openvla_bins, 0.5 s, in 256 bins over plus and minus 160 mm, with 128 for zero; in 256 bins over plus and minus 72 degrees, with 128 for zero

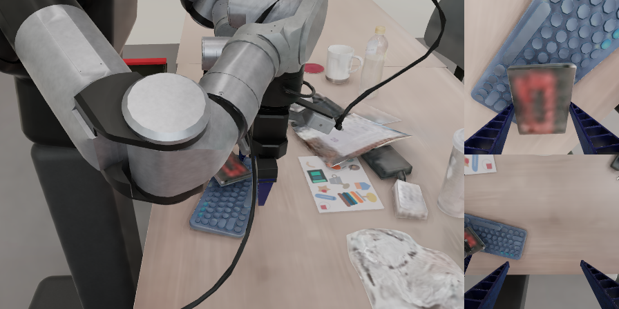R 46 43 722, 1 82 58, 4 58 -82, 103. L -14 22 1015, -4 81 58, -89 24 -39, 78. Camera 647, -1 -82 -57

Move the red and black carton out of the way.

128 128 128 128 128 128 255 110 90 183 128 81 93 155
